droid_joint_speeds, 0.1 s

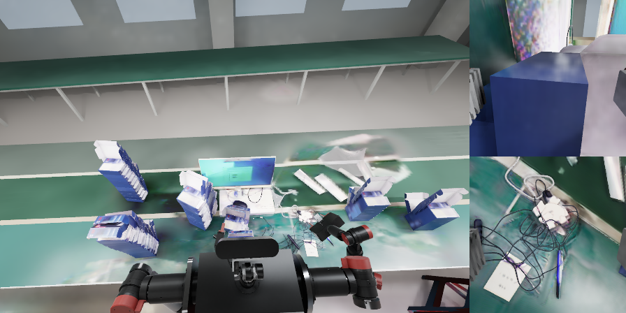R joints 112 -58 -74 -139 41 124 -19, 316 -411 325, 59 -1 -81, 46 -81 35, 70. L joints -64 -121 88 -68 -146 34 93, 392 118 65, 97 -18 -19, 18 -3 98, 70. Camera -94 25 1356, 66 0 -75, -3 -100 -3

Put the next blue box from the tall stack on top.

[0.00, 0.00, 0.00, 0.00, 0.00, 0.00, 0.00, 0.00, 0.19, 0.02, 0.10, -0.20, 0.01, -0.02, -0.04, 0.00]
